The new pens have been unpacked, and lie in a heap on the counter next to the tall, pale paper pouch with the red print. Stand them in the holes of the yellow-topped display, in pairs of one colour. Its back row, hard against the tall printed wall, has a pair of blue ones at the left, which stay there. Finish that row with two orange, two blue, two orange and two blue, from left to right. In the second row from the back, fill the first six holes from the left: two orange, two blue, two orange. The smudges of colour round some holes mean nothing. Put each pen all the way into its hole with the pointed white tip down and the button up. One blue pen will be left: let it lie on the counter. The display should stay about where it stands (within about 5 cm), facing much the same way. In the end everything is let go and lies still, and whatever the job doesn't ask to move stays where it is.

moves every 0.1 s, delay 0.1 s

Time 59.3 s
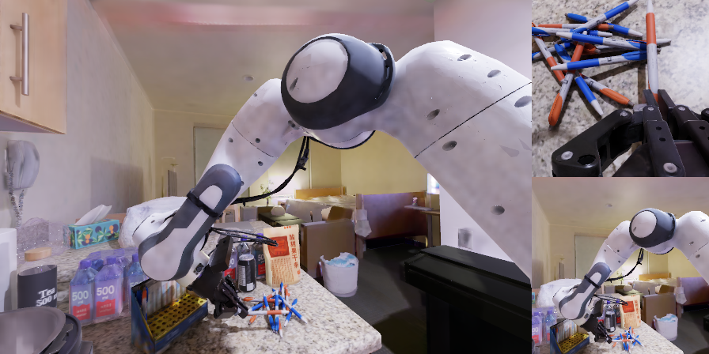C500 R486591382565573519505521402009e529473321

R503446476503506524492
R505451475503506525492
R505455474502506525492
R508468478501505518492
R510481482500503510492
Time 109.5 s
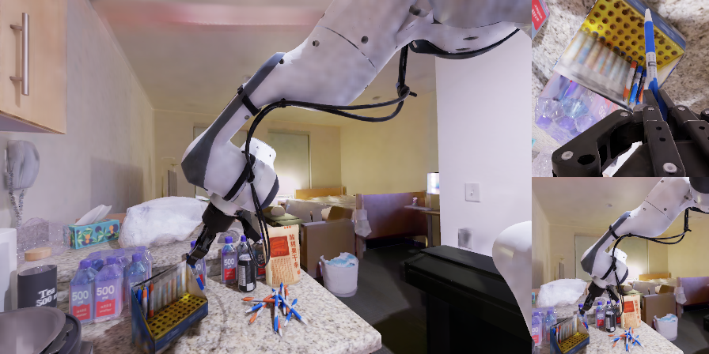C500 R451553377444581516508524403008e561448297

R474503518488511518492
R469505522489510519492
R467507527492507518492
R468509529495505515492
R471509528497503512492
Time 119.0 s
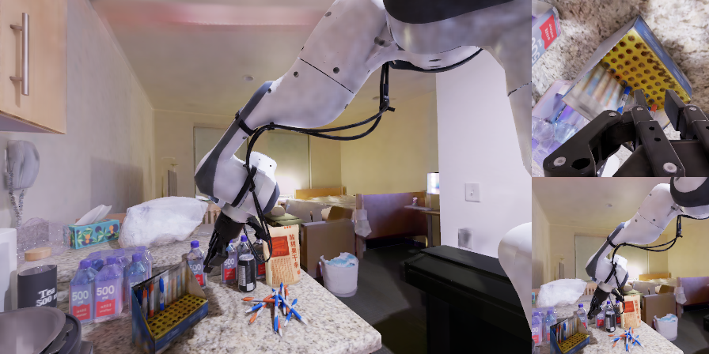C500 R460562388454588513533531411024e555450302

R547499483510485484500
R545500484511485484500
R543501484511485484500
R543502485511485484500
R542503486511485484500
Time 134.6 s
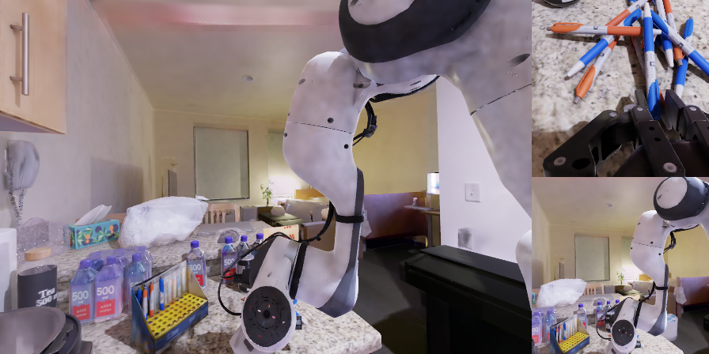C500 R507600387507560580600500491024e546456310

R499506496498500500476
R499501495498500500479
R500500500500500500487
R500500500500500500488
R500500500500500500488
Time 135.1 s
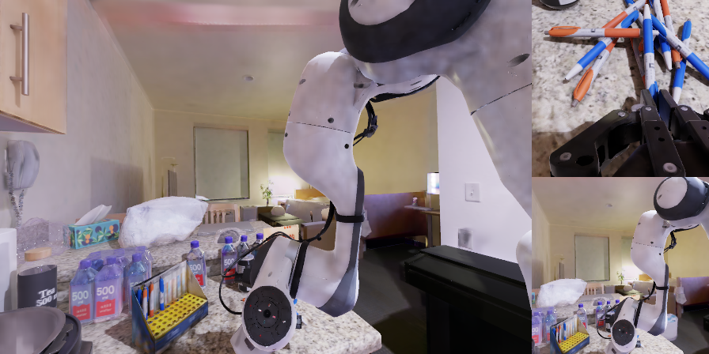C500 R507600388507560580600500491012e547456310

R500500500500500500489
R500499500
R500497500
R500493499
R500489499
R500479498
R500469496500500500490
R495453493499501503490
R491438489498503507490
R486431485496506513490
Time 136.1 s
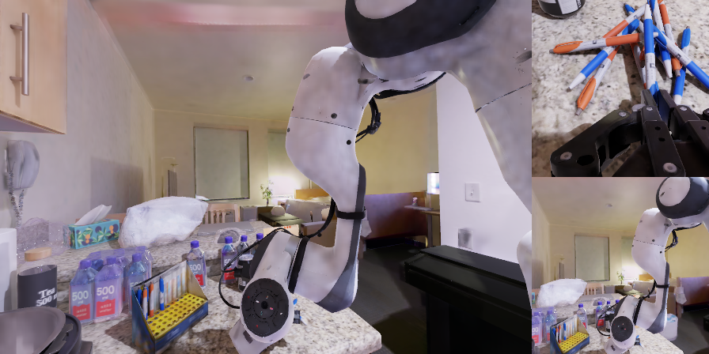C500 R507598389508559580599501490011e548455309

R483429481494508518490
R483434478493509521490
R483439477493510522490
R483444477492511521490
R482448477491511521490
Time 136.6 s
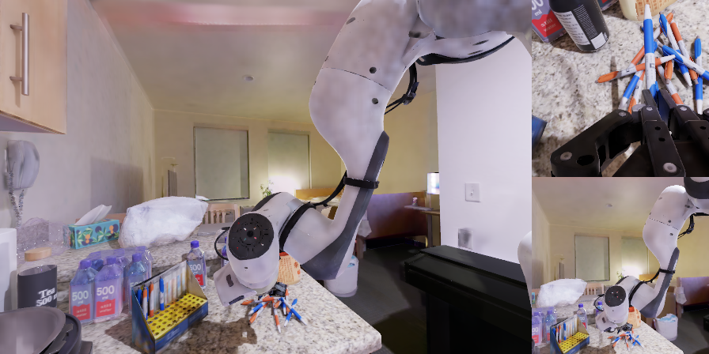C500 R498578387503565576595522478011e562448300

R489461480494507515490
R495472483497503509490
R500483485498500504490
R502490485
R503491485
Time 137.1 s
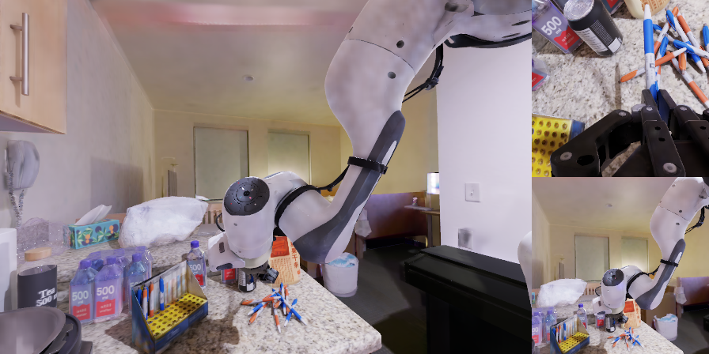C500 R493568385498570571587536467011e569446294

R503491486
R502489488
R501489492
R500491495
R500495497
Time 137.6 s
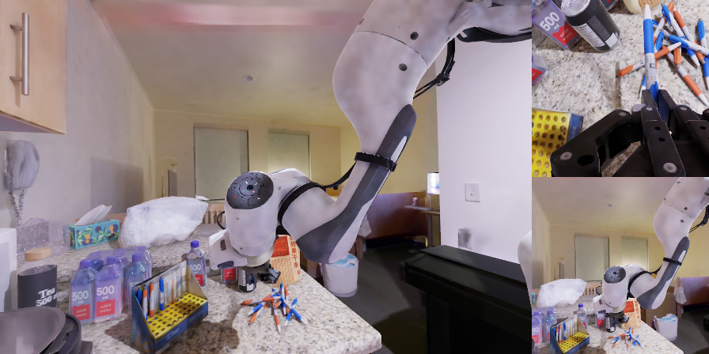C500 R494566382497571570587536466011e572445292

hold
R498502500
R498503501
R498503502
R499503503
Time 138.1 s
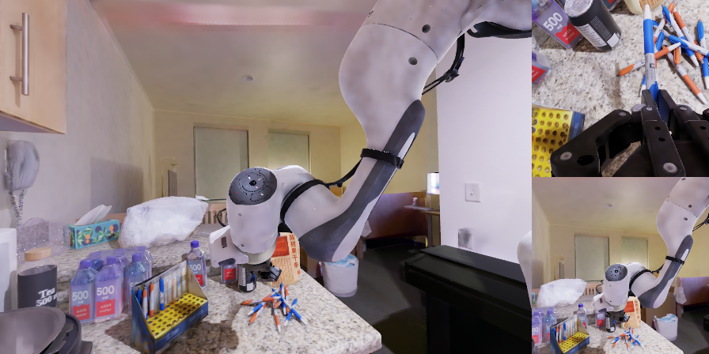C500 R494565381496571570587537467011e574445291

R499503503
R499502503
R499502503
R499501503
R498500503
R498499503
R498499502
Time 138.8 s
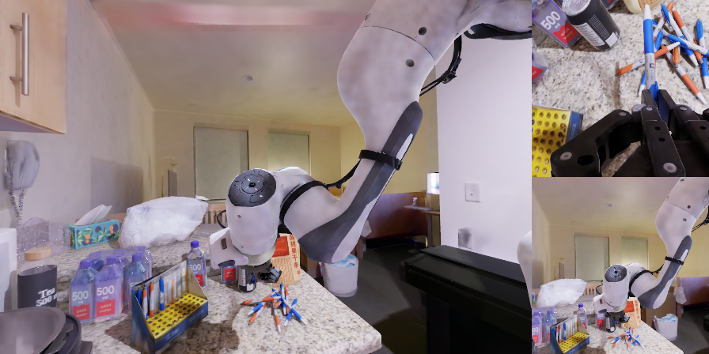C500 R494566381497571570587536467011e573445292

hold
hold
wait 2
R491496498495503504490
R481493495490506508490
R471489494485507512490
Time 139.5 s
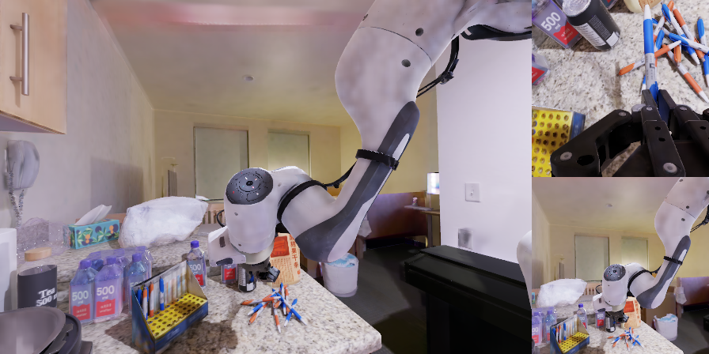C500 R493565381497573569585537464011e573445292

R465487495482507513490
R464487498481507514490
R464488500481508514490
R464489502481508514490
R464489503482509514490
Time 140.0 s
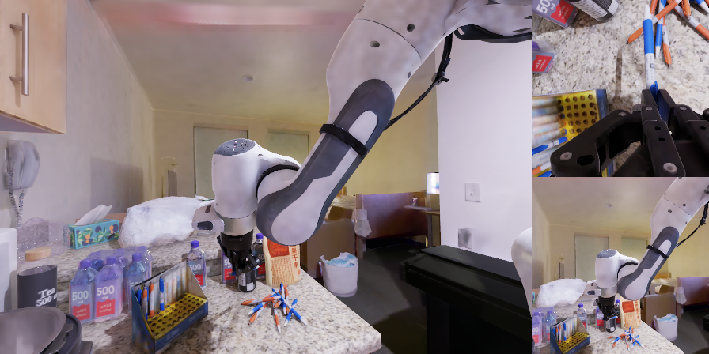C500 R482561378493585552574540445011e572445293

R464490505483509514490
R465490506484510515490
R468491508484510515490
R470491509485511516490
R473491510487511517490
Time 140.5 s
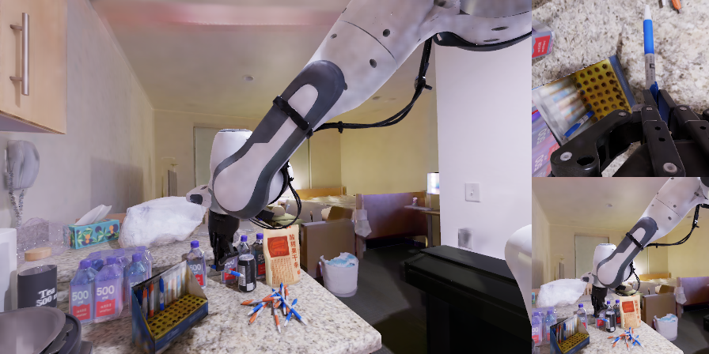C500 R469557377481594529554535423011e567446296

R475491511488511518490
R477492511489511519490
R480492512490512519490
R483493512491512519490
R485493512492512519490
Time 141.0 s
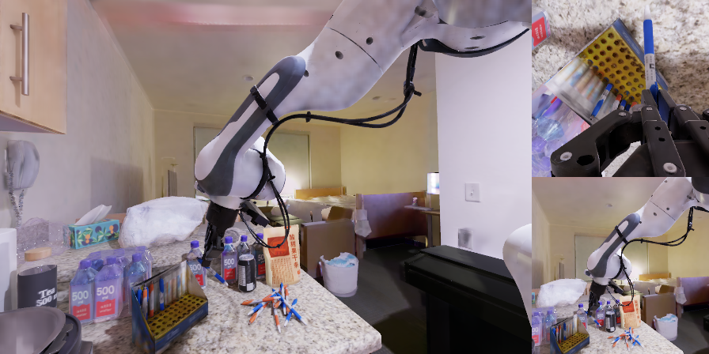C500 R460555378462591515532528410011e564447298

R487494513492512520490
R489494514492512520490
R489496515492512520490
R489497517493512519490
R487499519493511519490
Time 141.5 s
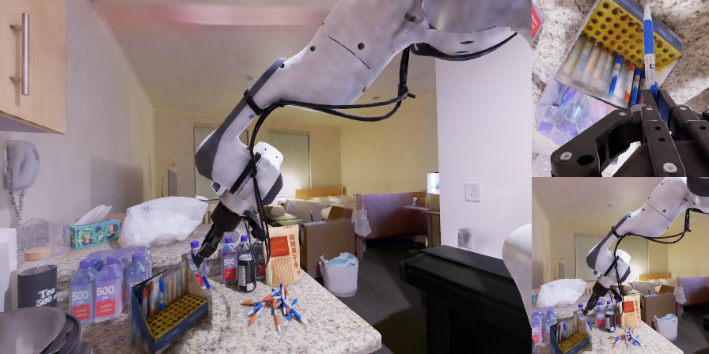C500 R455554379443582509512519403011e562448298

R486501521492511519490
R479505525492510520490
R473507530492510521490
R470509532496508518490
R470511532498506514490
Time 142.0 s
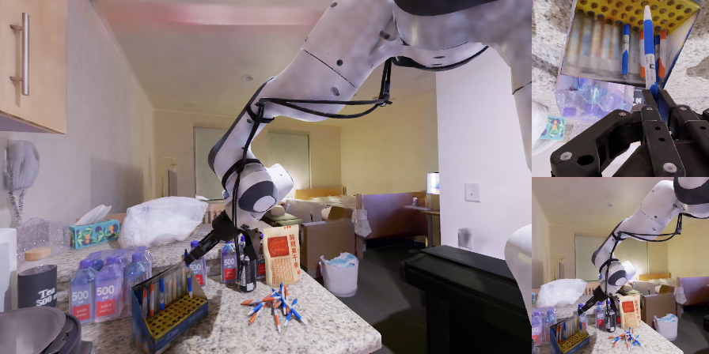C500 R447554382425565509493506400011e556450302

R474511529500504510490
R478510525501503506490
R484508522502502504490
R488507519502502503490
R493504516502501502490
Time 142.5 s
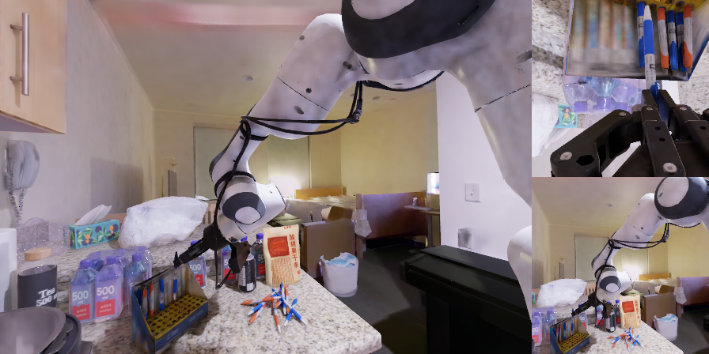C500 R437558388417555512486500401011e546455308

R496504515
R497504514
R498504514
R498505514
R498505513
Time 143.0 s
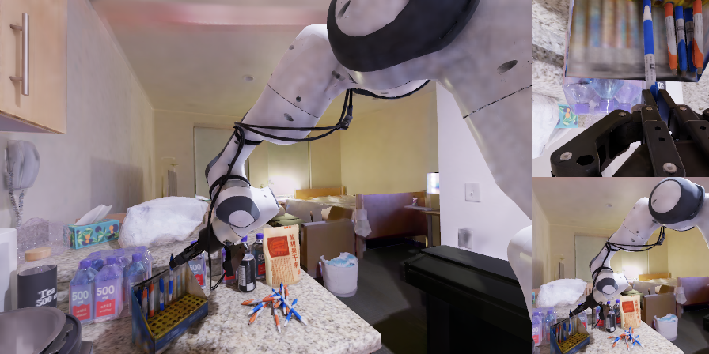C500 R433560390417554512486500401011e543458310

R500504512
R502502511
R504501511
R505500510
R506500510
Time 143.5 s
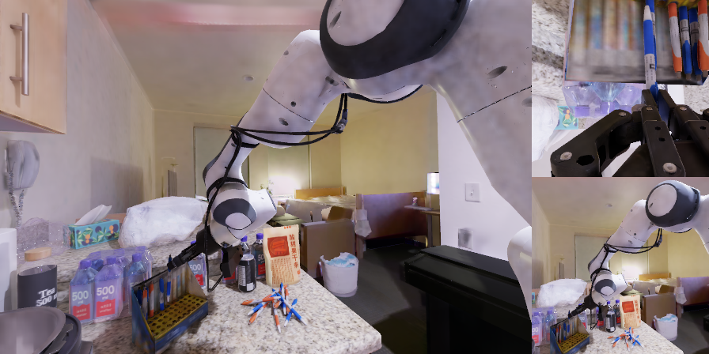C500 R431561391417554512486500401011e541459311

R506500509
R505500508
R503500505
R501500502
hold
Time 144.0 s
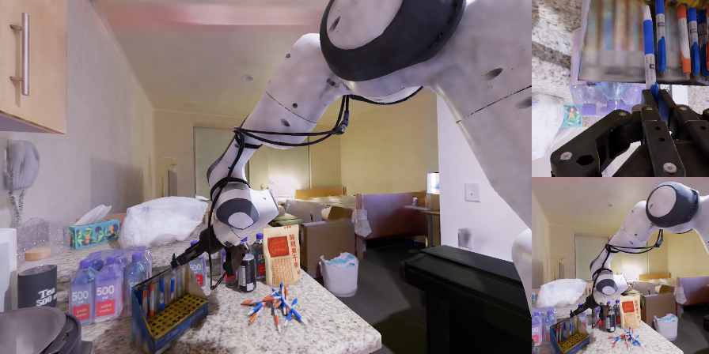C500 R432561394416553513485502401011e542459312

hold
hold
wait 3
R496502500
R493504500
R492505499
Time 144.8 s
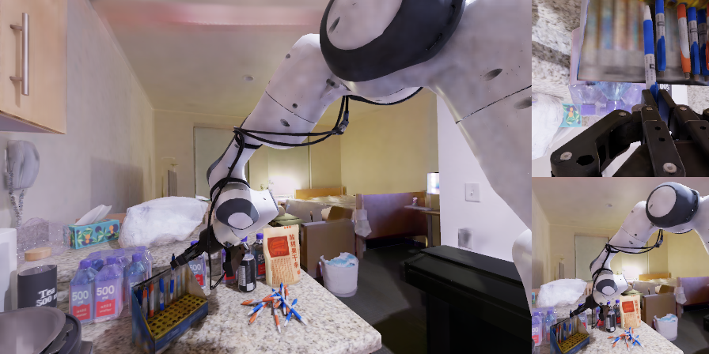C500 R432561394416553513486502401011e542459312

R492507499
R493508499
R494509499
R495510499
R496507499
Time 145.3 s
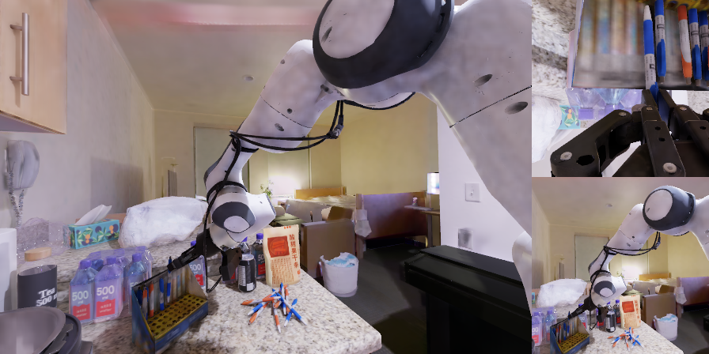C500 R430563393416553513486501401011e540461313

R497504500
R498501500
hold
hold
hold
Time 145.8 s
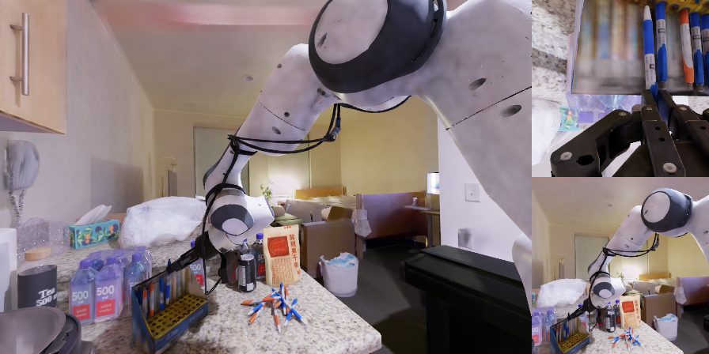C500 R429565394416553513486501401011e539462314

hold
hold
hold
hold
hold
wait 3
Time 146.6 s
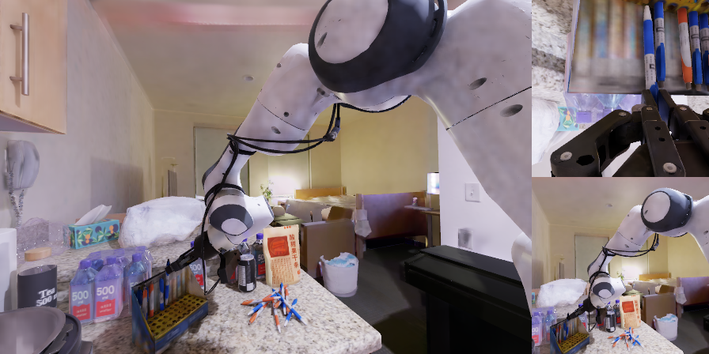C500 R428565393416553513486502401011e539462314

hold
R501502500
R501503500
R501505500
R501506500
R501507500
R500507500
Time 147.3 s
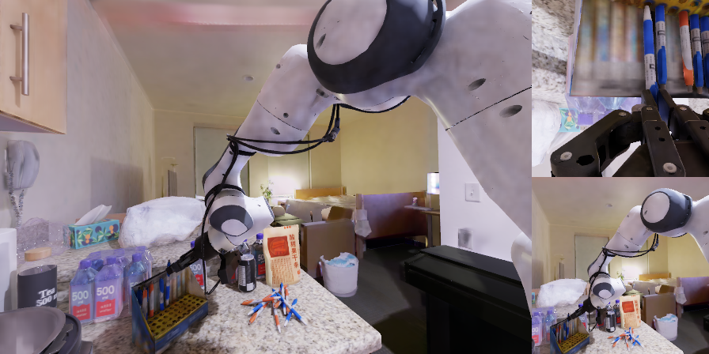C500 R429566393416553513485502401011e538462314

R500507500
R500506500
R499504500
R499503500
hold
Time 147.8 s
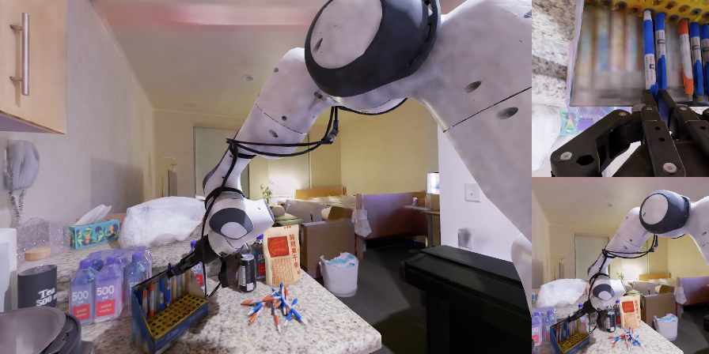C500 R429568393417554514485502401011e538463314

hold
hold
hold
R498504500
R497507501
R497508500
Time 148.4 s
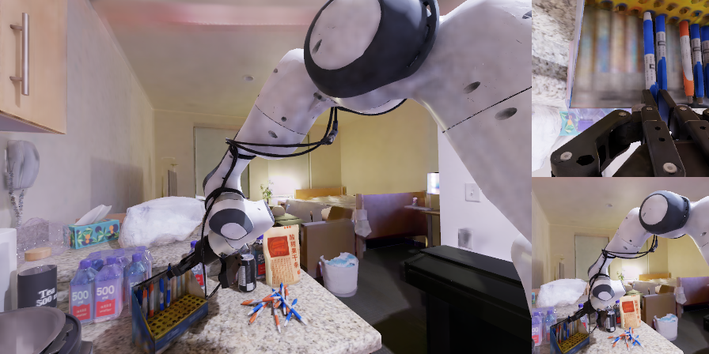C500 R429569393417554514485502401011e537463314

R497509500
R497509500
R498508500
R498508500
R498507500
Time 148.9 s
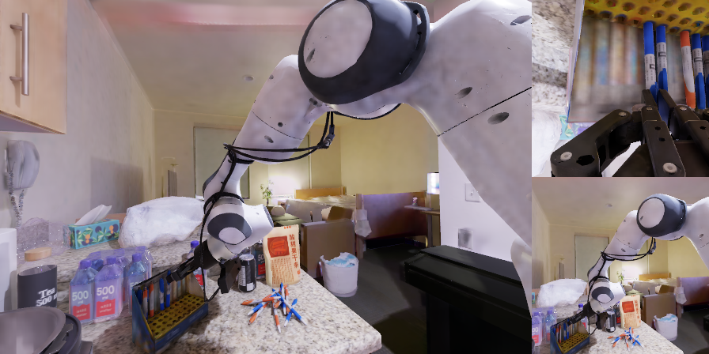C500 R429572394417554514485502401011e536464315

R498505500
R498502500
R498500500
R498499500
R498498500
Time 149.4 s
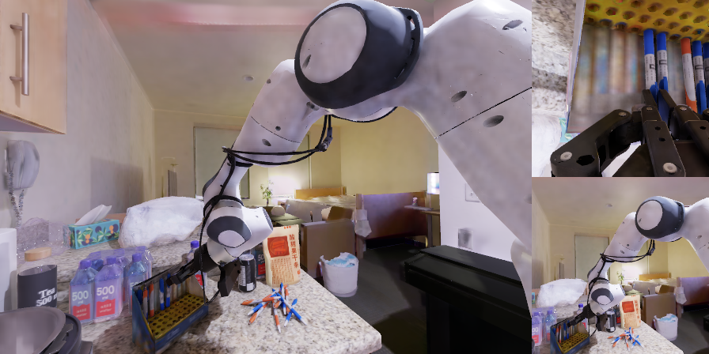C500 R428574394417554514485502401011e535465316

R498499500
R499499500
hold
hold
hold
hold
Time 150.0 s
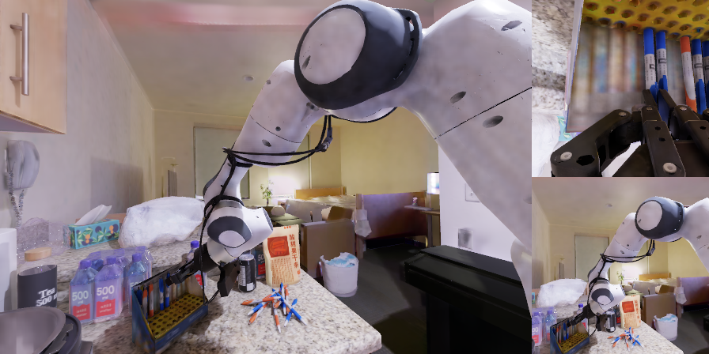C500 R428574394417554513485502401011e535465316

hold
hold
hold
R500500500500500500514
R500500500500500500506
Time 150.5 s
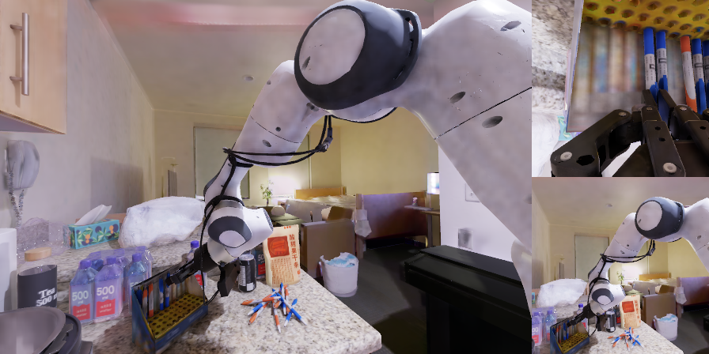C500 R428574394416553513486502401011e535465316

R500500500500500500506
hold
hold
hold
hold
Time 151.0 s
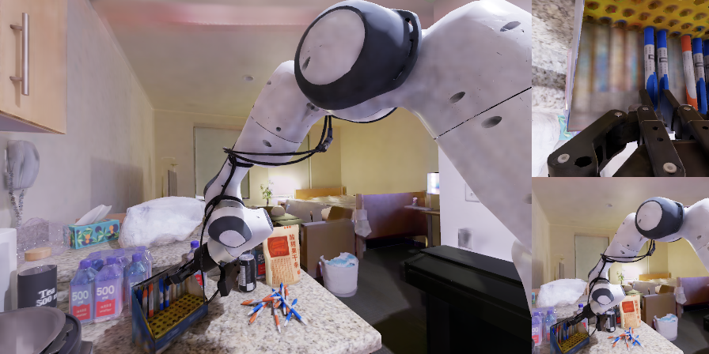C500 R428574394416553513486502401016e535465316

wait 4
R503495499
R505490499
R512482498499500498500
R518474496498500497500
R533467492496499492507
R547463487493499488507
R561458484491499485505
R571455482490499483500
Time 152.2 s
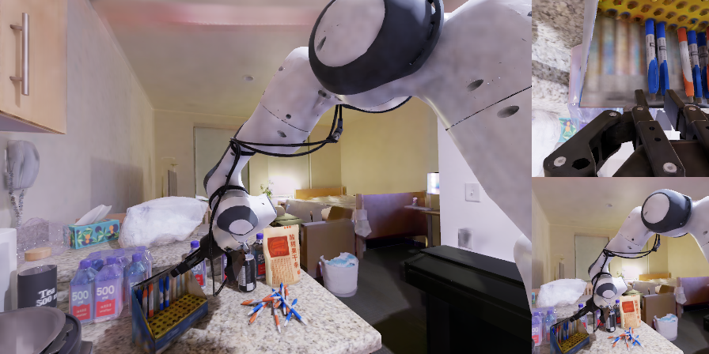C500 R432568395419557510488501401024e539462314

R578454480490500483500
R560466481493501488500
R560468478492500489500
R557476480492500486500
R559479485492500482500
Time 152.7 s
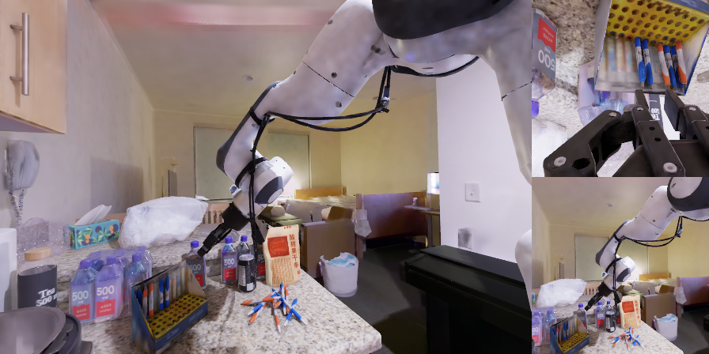C500 R455553393432573504489495401024e557451306

R551481488494501483500
R546486493496502480500
R543492497497503477500
R538499502499503475500
R533502507501504474500
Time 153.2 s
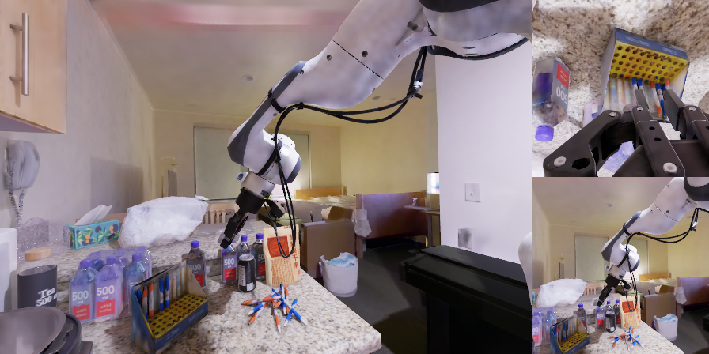C500 R472548392453588501489495401024e565448301

R527505513502504473500
R522507516503504473500
R518512520504505472500
R514516522504505472500
R510520523504505471500
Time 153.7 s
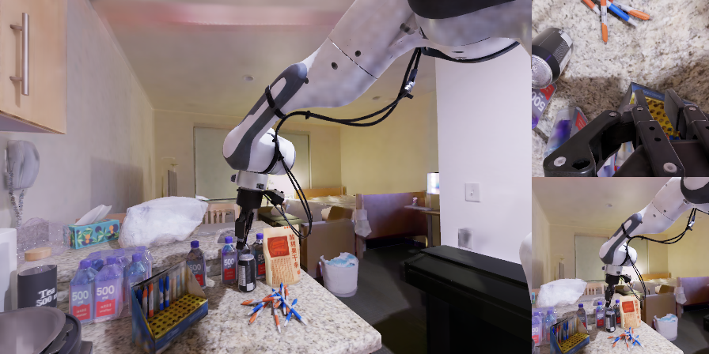C500 R482551396484599505487503401024e563449303

R507523523504504471500
R504527523504504471500
R502531523505504471500
R500536522504504471500
R498540521504504472500
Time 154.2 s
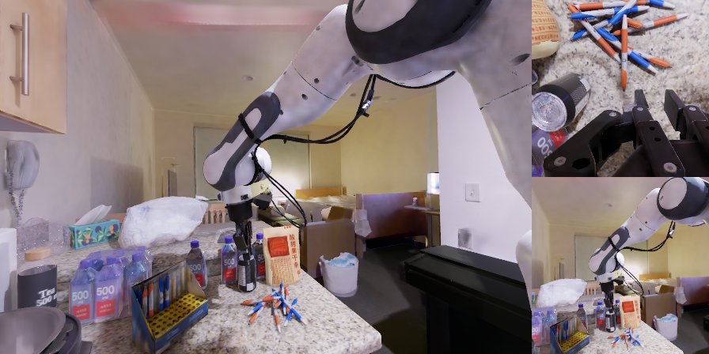C500 R487562401518598507488509401024e549456311

R496531519504504478500
R494531519504504479500
R494530518504504480500
R494529517504504480500
R493520514504503485500
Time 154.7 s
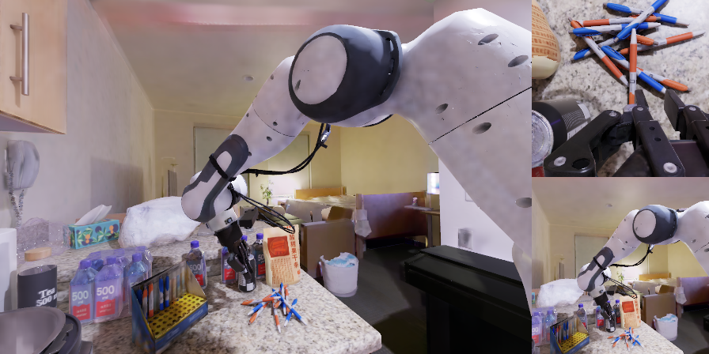C500 R487578405543590505489511401024e534469320

R493517514505502486500
R493512513505502488500
R494509511505502488500
R494507510505502489500
R494505510505502490500
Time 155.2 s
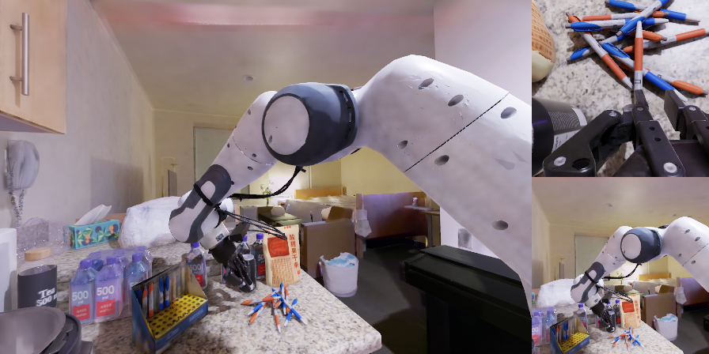C500 R486587407553584503489511401024e525480324

R494503509506502492500
R495501509506502492500
R495500508506502493500
R496499508506501493500
R496499508506501493500
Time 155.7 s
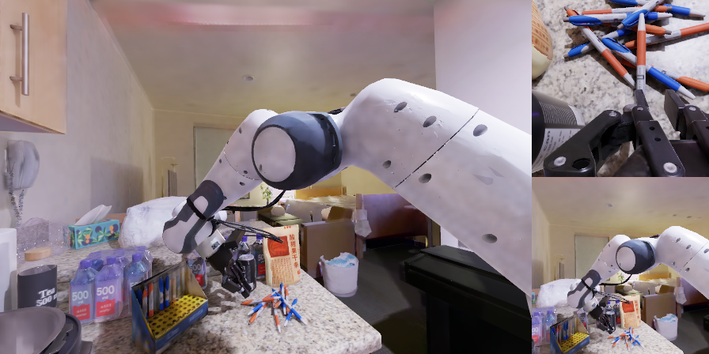C500 R485592408559581502489511401024e521488327

R496496507506501494500
R496493506506501495500
R497491506506501496500
R497490505506501496500
R498489505506501496500
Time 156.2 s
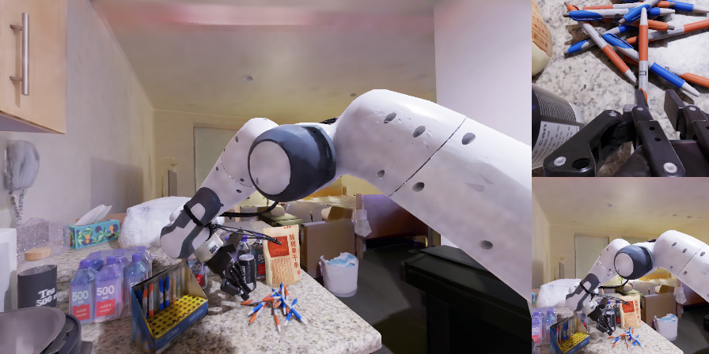C500 R485594409562579502490511401024e519492328

R498490505506501496500
R498492503505501497500
R498495502504501498500
R500498501
hold
